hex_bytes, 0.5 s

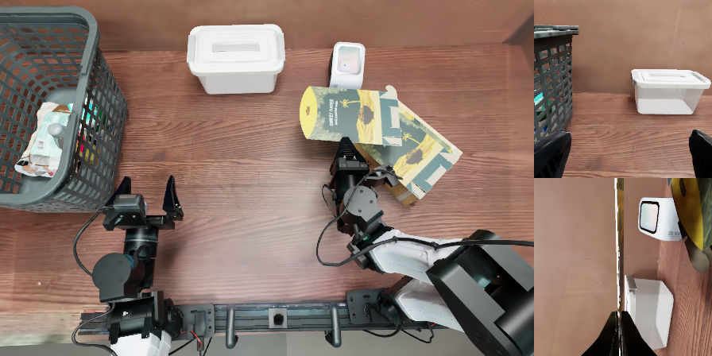R 174 627 301, 2 8 100, -1 100 -8, 1. L -228 579 192, -1 -2 100, 100 -3 1, 78. Camera 792, 0 94 33, 100 0 0

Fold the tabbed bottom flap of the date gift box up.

5E57408F281434E7C9FFF8088FBAA94987E98179CB
